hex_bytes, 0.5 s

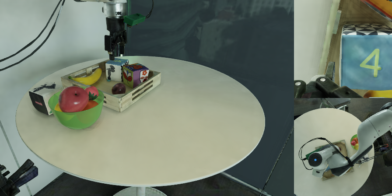R -124 266 832, 0 100 0, -34 0 -94, 88. Camera 368, 2 49 87, 100 -3 0

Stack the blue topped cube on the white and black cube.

80E7E18D58047FF82B000
